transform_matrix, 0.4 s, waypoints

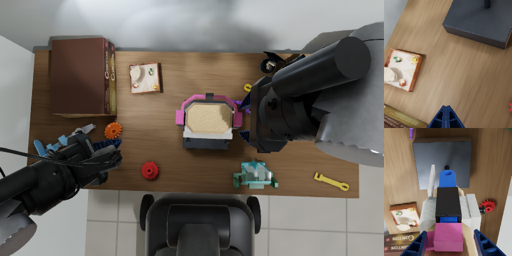R 341 -75 343, 1 25 -97, -100 3 0, 43. L 294 211 222, 45 -48 -76, -88 -39 -27, 0. Camera 292 5 858, 6 4 -100, 1 -100 -4
right matrix: -0.029 -1.000 0.005 0.341 -0.967 0.029 0.255 -0.075 -0.255 0.002 -0.967 0.343; gripper: 0.043
left matrix: 0.169 -0.879 0.447 0.294 -0.786 -0.394 -0.477 0.211 0.595 -0.271 -0.757 0.222; gripper: 0.000

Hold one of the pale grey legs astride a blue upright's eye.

right matrix: -0.029 -1.000 0.007 0.341 -0.965 0.030 0.260 -0.087 -0.260 0.000 -0.966 0.390; gripper: 0.044
left matrix: 0.169 -0.878 0.447 0.294 -0.786 -0.394 -0.477 0.211 0.595 -0.270 -0.757 0.222
